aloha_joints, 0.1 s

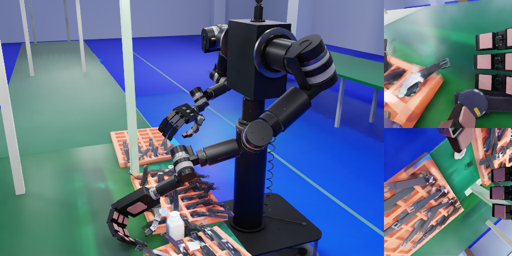R joints 84 -61 -114 -99 -28 -22 20, 325 -243 163, 14 75 -64, 99 -8 12, 80, tips -30 90 162, -5 172 196, -10 197 172, -7 217 144. L joints 33 84 128 23 111 22 95, 704 429 41, -8 -10 -99, -96 -26 10, 51, tips -24 -97 159, -27 -149 164, -33 -172 140, -33 -189 112. Camera 940 1680 945, -32 -88 -34, -94 34 0
[0.571, 1.473, 2.231, 0.394, 1.943, 0.376, 1.662, 0.42, -0.024, -0.097, 0.159, -0.027, -0.149, 0.164, -0.033, -0.172, 0.140, -0.033, -0.189, 0.112, 1.467, -1.056, -1.984, -1.728, -0.485, -0.381, 0.356, 0.69, -0.030, 0.090, 0.162, -0.005, 0.172, 0.196, -0.010, 0.197, 0.172, -0.007, 0.217, 0.144]

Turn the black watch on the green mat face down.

[0.581, 1.479, 2.239, 0.391, 1.945, 0.344, 1.678, 0.42, -0.024, -0.097, 0.159, -0.027, -0.149, 0.163, -0.034, -0.171, 0.140, -0.033, -0.188, 0.112, 1.467, -1.056, -1.984, -1.728, -0.485, -0.381, 0.356, 0.69, -0.030, 0.090, 0.162, -0.005, 0.172, 0.195, -0.010, 0.197, 0.172, -0.007, 0.216, 0.143]
